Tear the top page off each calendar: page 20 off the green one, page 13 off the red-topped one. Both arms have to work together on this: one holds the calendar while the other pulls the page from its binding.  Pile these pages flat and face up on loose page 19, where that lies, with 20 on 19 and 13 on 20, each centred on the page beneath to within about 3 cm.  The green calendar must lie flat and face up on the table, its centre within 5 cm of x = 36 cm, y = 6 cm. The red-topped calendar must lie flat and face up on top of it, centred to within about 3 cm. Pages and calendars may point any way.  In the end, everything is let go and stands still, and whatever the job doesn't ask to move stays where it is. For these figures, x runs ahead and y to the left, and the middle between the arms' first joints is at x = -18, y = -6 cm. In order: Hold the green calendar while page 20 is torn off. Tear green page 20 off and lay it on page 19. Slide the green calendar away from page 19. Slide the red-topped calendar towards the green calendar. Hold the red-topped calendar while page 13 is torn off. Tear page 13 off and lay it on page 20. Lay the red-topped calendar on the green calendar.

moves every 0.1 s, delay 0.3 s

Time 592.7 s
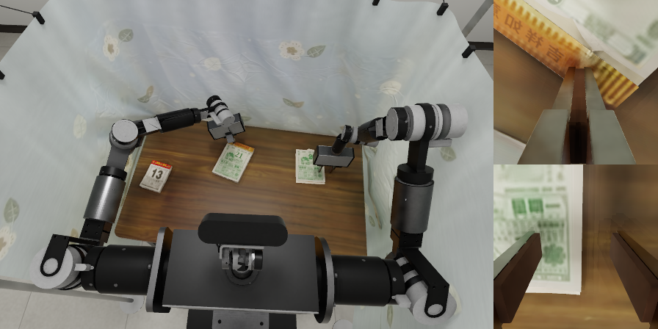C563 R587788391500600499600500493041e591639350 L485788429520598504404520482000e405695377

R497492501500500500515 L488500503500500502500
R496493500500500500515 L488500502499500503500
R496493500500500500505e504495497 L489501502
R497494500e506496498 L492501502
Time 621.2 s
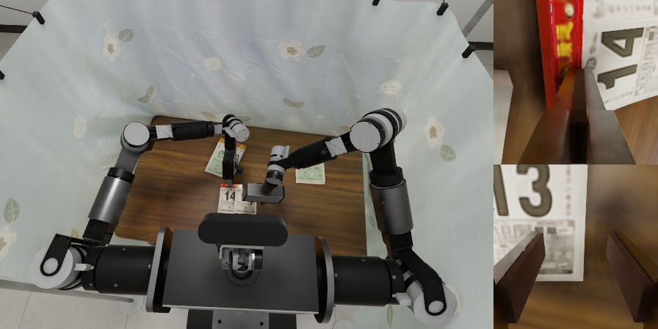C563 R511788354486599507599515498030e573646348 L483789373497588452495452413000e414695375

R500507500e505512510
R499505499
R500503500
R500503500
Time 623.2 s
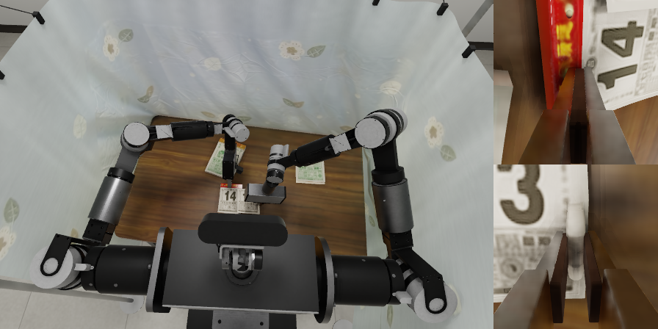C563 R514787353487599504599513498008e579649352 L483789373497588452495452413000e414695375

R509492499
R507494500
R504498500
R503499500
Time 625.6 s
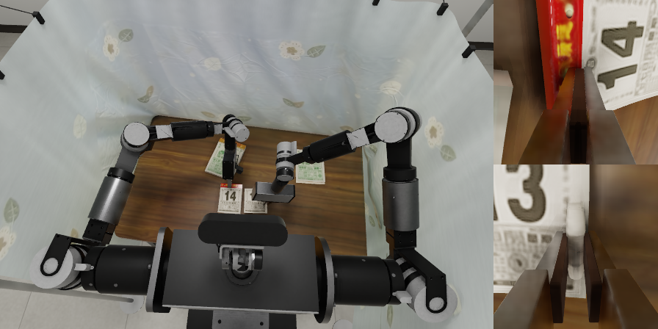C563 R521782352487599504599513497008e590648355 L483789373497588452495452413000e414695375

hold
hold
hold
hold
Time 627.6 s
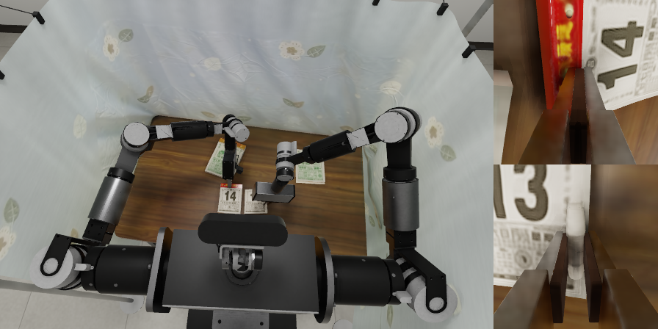C563 R521782352487599504599513497008e590648355 L483789373497588452495452413000e414695375

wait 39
R501500500e500500500
R505502500499499498493e499499499
R510504500498499497493e497498498
R513505501498499496493e496496497
R517506502498499495493e495495496
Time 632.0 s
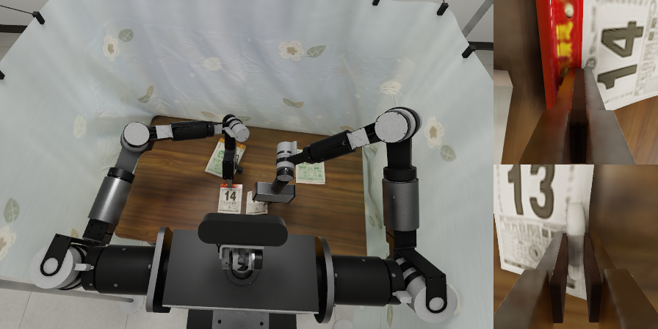C563 R522782352488599503599512498008e590648354 L483789373497588452495452413000e414695375

R520507503497499495493e494494495
R523507504497498495493e494493494
R525506505497499494493e493492493
R525505507496499494493e492492493
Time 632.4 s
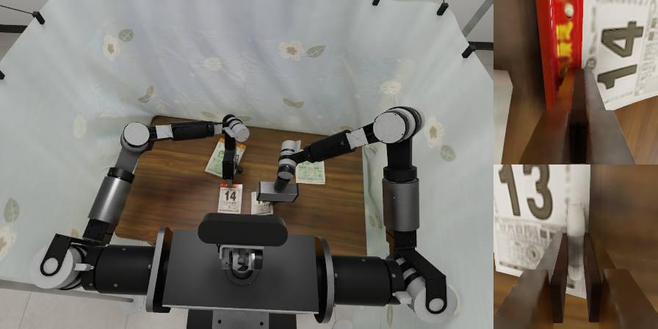C563 R529785352495600499600505499008e588646353 L483789373497588452495452413000e414695375

R525505510496500496493e492492493
R525504513497501497493e492491492
R525501516497501497493e492491491
R525500519498501498493e492491491
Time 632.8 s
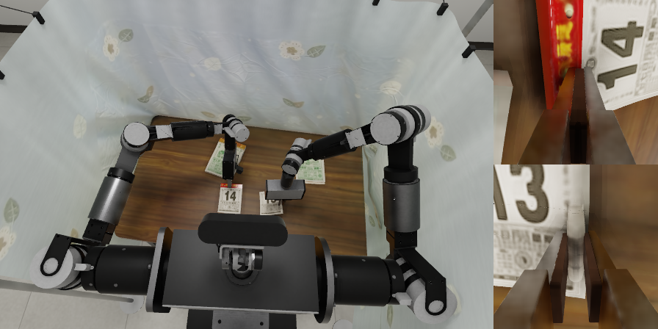C563 R539787355502600493600498501008e585643350 L483789373497588452495452413000e414695375

R524499522e492492491
R523496525501502499493e492492491
R522494528502503500493e492492491
R522493531503502501493e493492491
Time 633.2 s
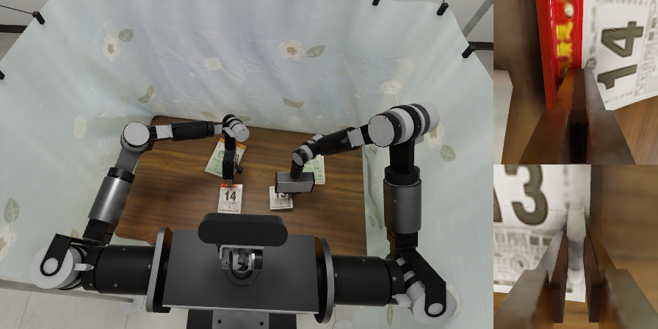C563 R550788362504599489600496500008e581639347 L483789373497588452495452413000e414695375

R523492532504502501493e493493492
R523490533505503501493e494493492
R522488533506503501493e494494492
R521487532506502501493e495494493
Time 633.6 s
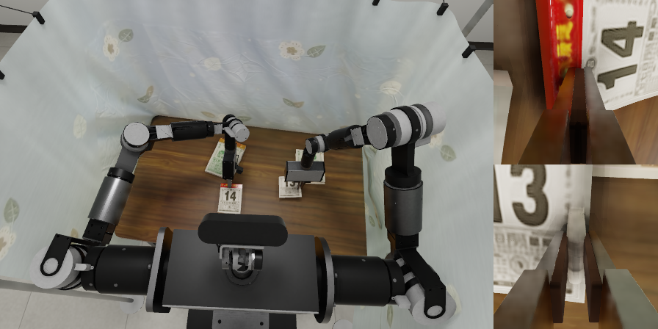C563 R560785374503600493600497497008e578636343 L483789373497588452495452413000e414695375

R521487531506501501493e496495494
R520487528506501501493e496496494
R517488523505501501493e496496495
R514489519505501500493e497497496
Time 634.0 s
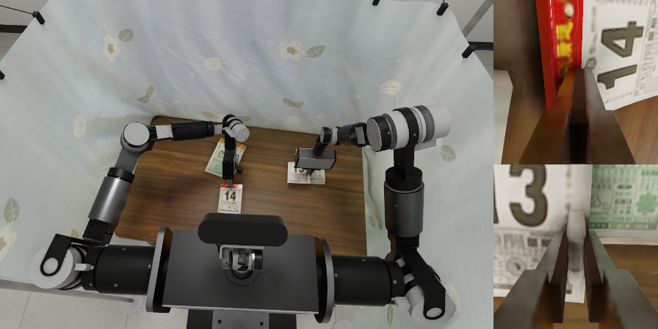C563 R569780388501600502600499494008e576633341 L483789373497588452495452413000e414695375

R510492514504501500493e498497497
R506496508e499499499
R503498503e500500500
hold
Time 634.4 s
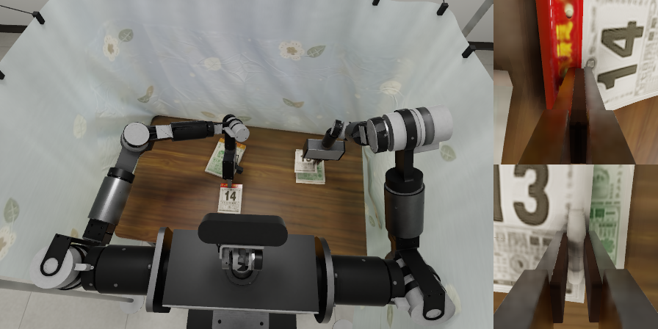C563 R575775396501600509600500493008e574632339 L483789373497588452495452413000e414695375

hold
hold
hold
hold
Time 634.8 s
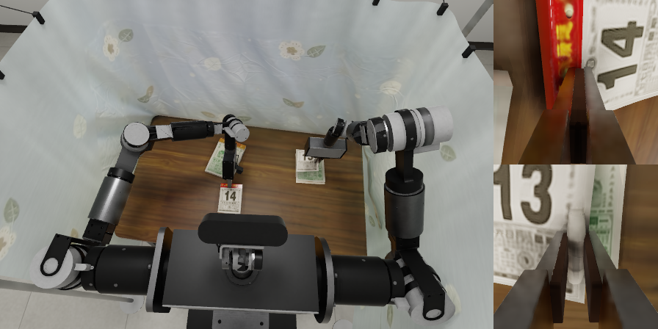C563 R576775396501600509600500493008e574632339 L483789373497588452495452413000e414695375

R503505500 L500496500
R507509500 L500491500
R508511499 L497488499505501500500
R507511499e519503511 L495488497510501499500
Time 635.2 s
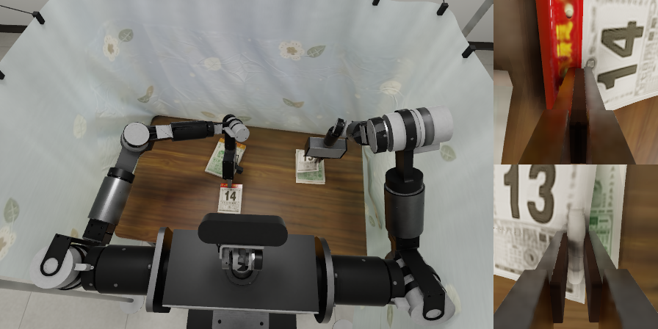C563 R577775397501600510600500493008e575632340 L483788373497588452495452413000e413694375

R506511499e520503511 L491492495511500499500
R504510499 L489496493510500500500
R503507499 L491498495507500500500
R502508499 L491499495507500500500
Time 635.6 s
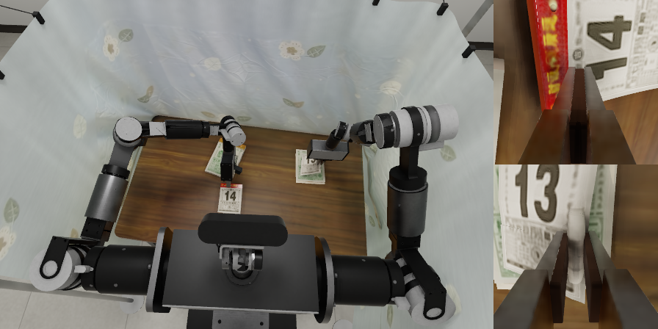C563 R580780396501600510600500493008e580634343 L481784371498593462494462408000e409686376

R503510500 L490500493509500500500
R502508499e511504507 L492499495507500500500
R502508499e512504508 L491499496507500500500
R502510500 L489500494510500500500
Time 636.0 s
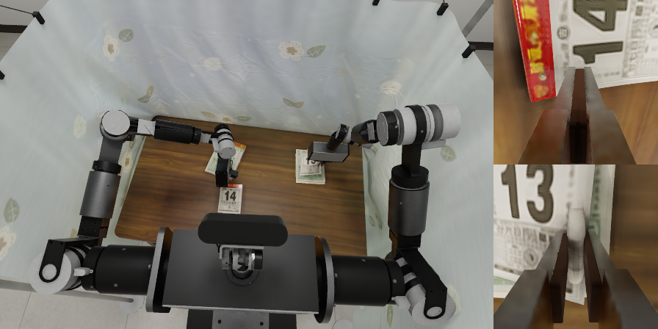C563 R581784396501600510600500493008e583636346 L477784368499597474493474404000e403678375

R502508500 L492499495507500500500
R502509499 L495499497504500500500
R502511500 L495500497504500500500
R501507499500500500519 L495500497504500500500
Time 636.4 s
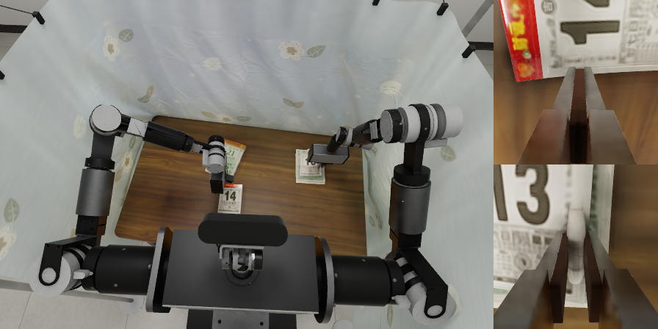C563 R582787396501600510600500493008e586638348 L474784366500599484493484401000e401671374

R501502499500500500519 L495500497504500500500
R501499500500500500512e508499501 L495499497505500500500
R501496500e508497500 L495499497505500500500
R500493500500500500513 L495500497504500500500e498497499
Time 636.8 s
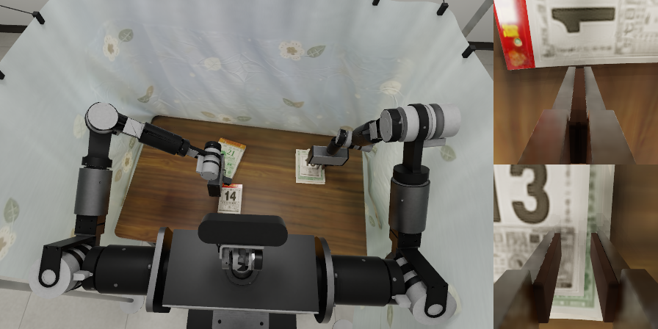C563 R583790396501600510600500493026e588639350 L472784365500600490493490401000e400667373

R501490500500500500512 L496500498e497500500
R501492500 L498500498502500500500
R500493501500500500514 L498500498
R499493500500500500514 L497500498502500500500
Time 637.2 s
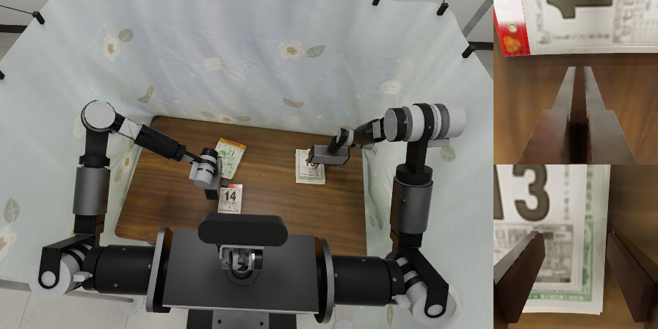C563 R583787396501600510600500493041e589638349 L470784364500600496493496400000e400663372

R499493500500500500505 L498500499
R499494500e506496498 L498499499
R498494501500500500515e506496499 L498499499
R497495501500500500515
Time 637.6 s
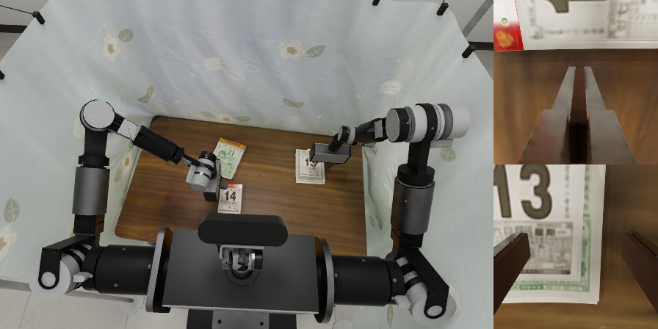C563 R583784396501600509600500493055e589636347 L469784363500600499493499400000e400662371

R497496500500500500505 L499500499e496506503
R497496500 Le496507503
R498496500 L499500499
R498497500 L499500499
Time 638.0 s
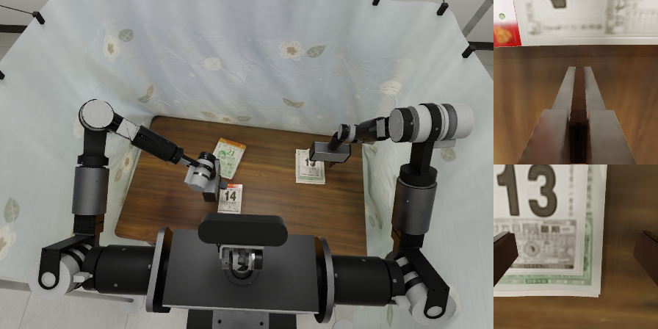C563 R582782396501600509600500493070e590634346 L468784363500600499493499400000e399662371

R499498500
R499498500e506499500
R498498500e506499501 L499500500
R498498501
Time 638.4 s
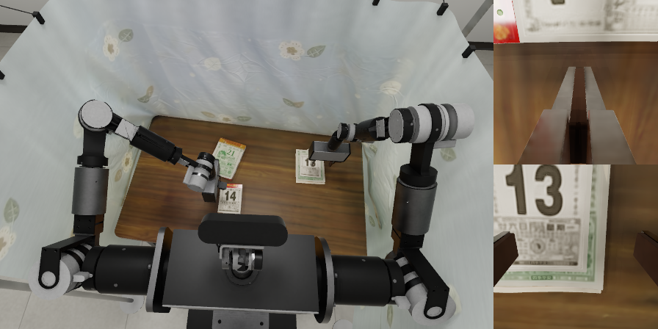C563 R581781396501600509600500493070e590634346 L468784363500600499493499400000e398663372

R499498500 L499500499
R498498500 Le496506502
R498498500 Le496507503
R499498500
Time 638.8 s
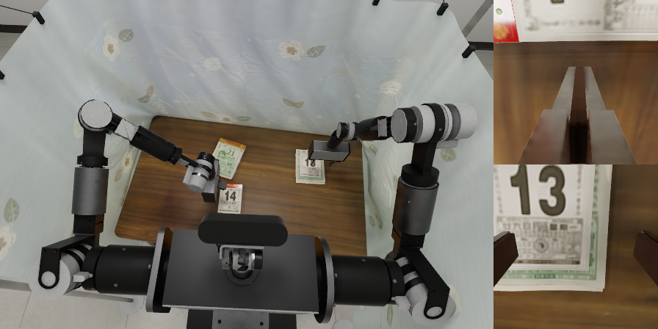C563 R581780396501600509600500493070e591633345 L468784362501600499493499400000e398664372

R499498500 L499500499
R498498500
R498498500e505499501
R498498500e506499501
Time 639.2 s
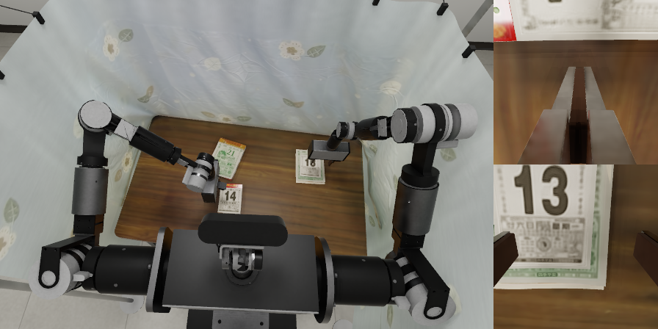C563 R580779396501600509600500493070e591633345 L468784362501600499493499400000e397665372

hold
Le497506502
Le497506502
hold
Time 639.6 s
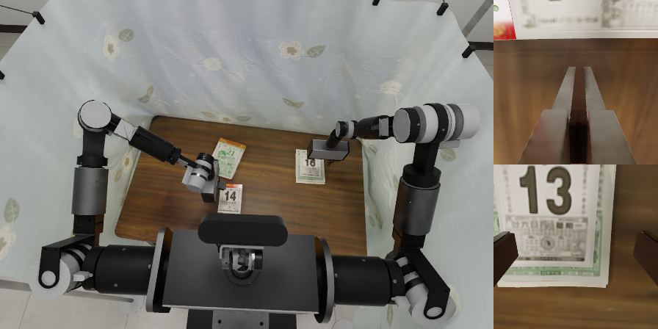C563 R579778396501600509600500493070e591632345 L468784362500600499493499400000e397665372

hold
hold
hold
L500500497500501501500e504495498
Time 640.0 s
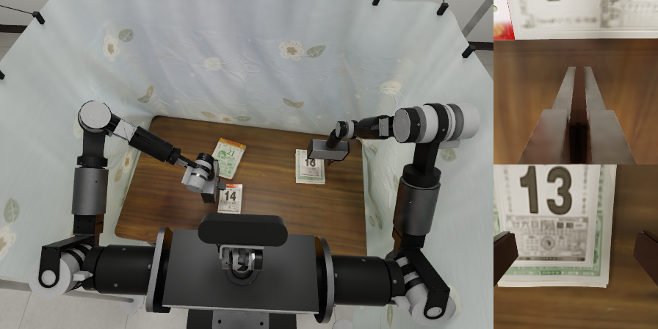C563 R579778396501600509600500493070e591632345 L467784362500600499493499400000e397664372

L501501492498502501500e515483493
L501502488497504501500e526469486
L499501489497503502500e535461478
L498500495e541458472
L499499505502499500500e541459467
L498498513504498500500e538465467
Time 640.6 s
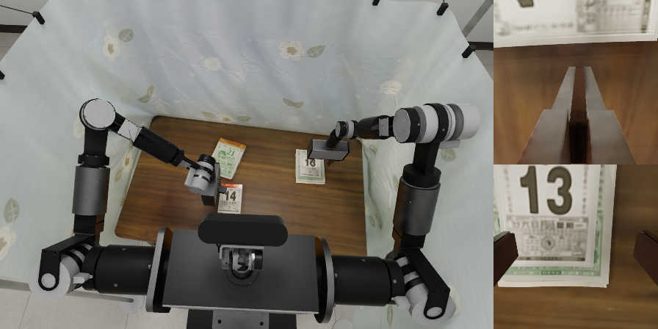C563 R579778396501600509600500493070e591632345 L468785357499600494490494401000e406655366

L497497516505497500500e530475472
L498497513504498499500e518485482
L499498505e507494493
hold
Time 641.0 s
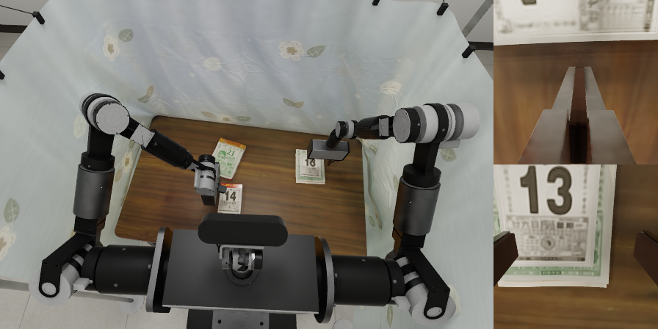C563 R579778396501600509600500493070e591632345 L468784361500600498493498400000e419642355

hold
hold
hold
R494501499500497500500e498501500
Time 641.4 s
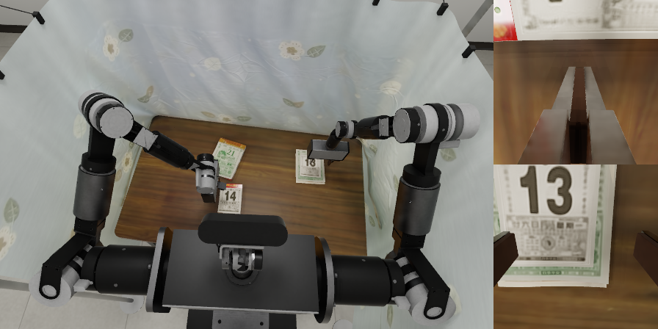C563 R579778396501600509600500493070e591633345 L468784362501600499493500400000e423639351

R476505494499486499500e493504502
R453509486498472499500e486509503
R435512477497461499500e481513504
R422513468498454499500e477516505
R414511460498450501500e475518504
R411509453499449502500e475520504
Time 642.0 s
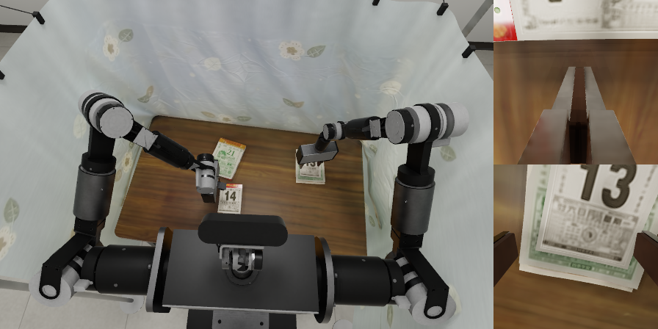C563 R561781391499600507595499531070e586636346 L468784362501600499493500400000e423639351

R415505450501451503500e476520503
R422501450501455504500e478519502
R434498455501463505500e482517502
R450497464501473504500e487513501
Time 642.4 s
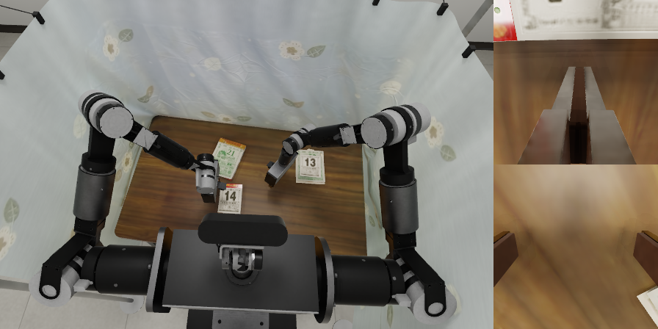C563 R523785374493600503548500588070e576643348 L468784362501600499493500400000e423639351

R471497478501484503500e492508501
R489499491500494501500e497503500
R499500498
hold
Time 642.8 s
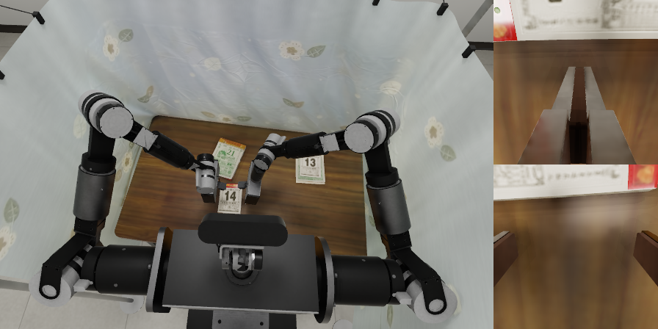C563 R501784360486599501508500600070e571649349 L468784362501600499493500400000e423639351

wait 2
R500505500 L499505500
R501509501 L499509499
R501511500 L499511498
R501511500 L499511499
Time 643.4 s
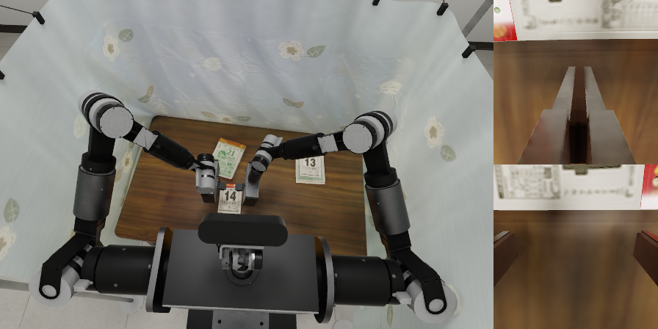C563 R501784360487599501507500600070e570650349 L468785362501600500493500400000e423639351

R500509500e503510507 L499509500e498509508
R500507500e504510508 L500507500e495509509
R499507500 L501507499
R500507500 L500507500
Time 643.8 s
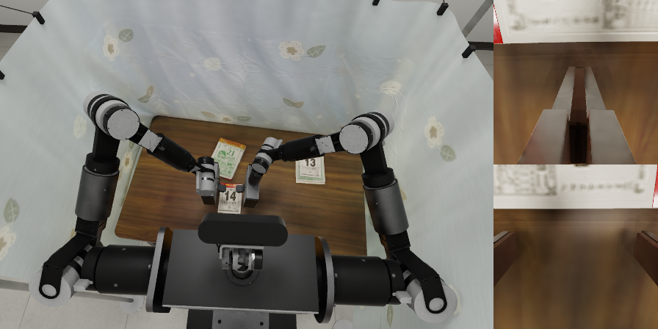C563 R501789360487599501507500600070e569653350 L467789362500600500493500400000e425642352

R500506500 L500506500
R499506500 L501506500e497508507
R498505500 L502505500e495509508
R497504500e502508505 L503504500
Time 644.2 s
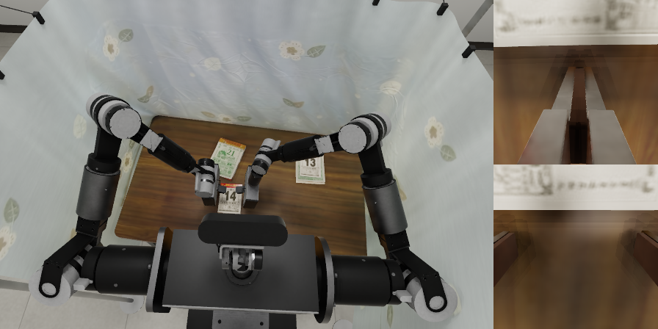C563 R501791360487599501507500600070e569656352 L467791362501600499493500400000e425644355

R497502500e503508505 L503502500
R496500500 L504501500
R496500500 L504500500e493507507
R497500500 L503500499e491508508
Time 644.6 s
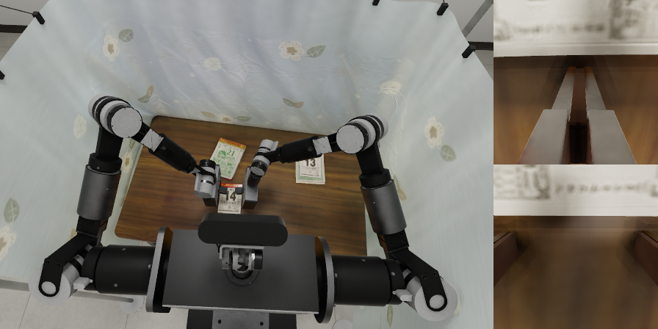C563 R500793360487599501506500600070e569658353 L468793362501600500493500400000e424647357

R498495500 L502495499
R499490500 L501490500
R499488503 L500488504
R498488505501501501500e509498504 L500488506e482501507
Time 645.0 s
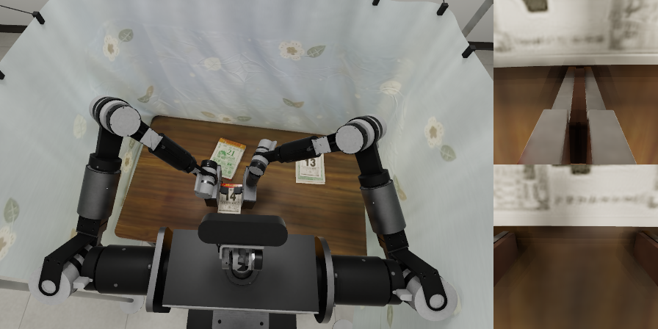C563 R499792360487599500507500600070e569658354 L469793361500600499493499400000e422648359

R499493503e508501504 L501493504e485505508
R499498500 L501498501
hold
hold
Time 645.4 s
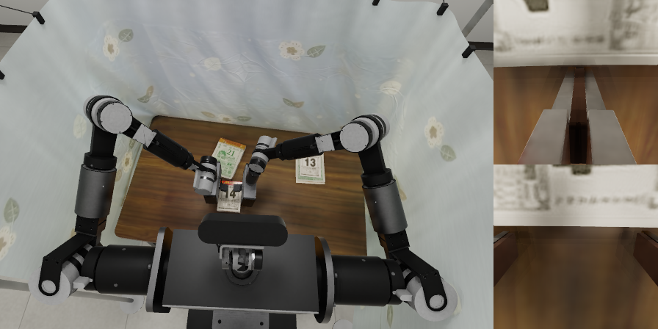C563 R499788361487599502507499600070e571657354 L469788363500600500493500400000e417648360

hold
R499497505500501500500 L500498506500501500500
R498495509500502500500 L499496511500502500500
R497495510500502500500 L499495512500502500500
R497497511500502500500 L498497512500502500500
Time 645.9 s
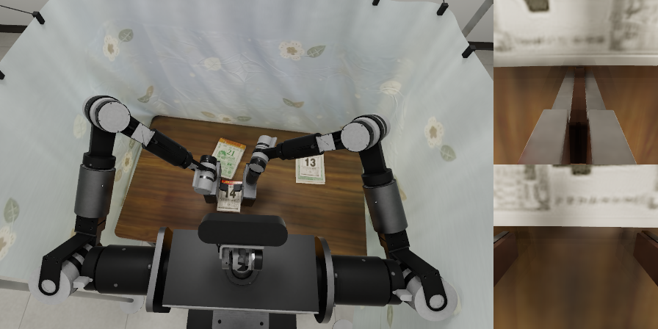C563 R499788362487599502508499600070e572657354 L469788364500600500492500400000e415648361

R497499511500502500500 L498499513500503500500e486510509
R497500509500502500500 L499500512e487511509
R498500509500502500500 L499501511500502499500
R497500511500502500500e503508505 L498500513
